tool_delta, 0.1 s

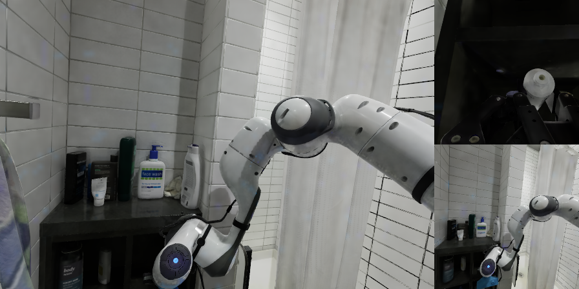R -133 534 675, -20 68 70, -96 1 -29, 27. Camera 585, 1 9 100, 100 -9 0

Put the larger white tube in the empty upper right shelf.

R508509524496500498473
